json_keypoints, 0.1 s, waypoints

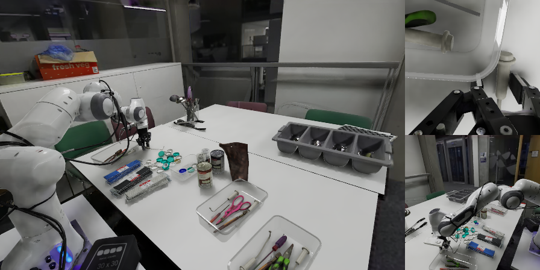R 617 454 15, -2 -1 -100, 93 36 -2, 40. Camera 27 -674 627, 65 64 -41, 68 -73 -7
{"arm": {"points": [619.0, 455.2, 134.9, 589.2, 443.1, 15.4, 645.1, 464.8, 14.3]}}

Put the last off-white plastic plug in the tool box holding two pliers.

{"arm": {"points": [624.1, 459.9, 138.1, 595.3, 448.1, 18.4, 651.3, 470.3, 17.9]}}
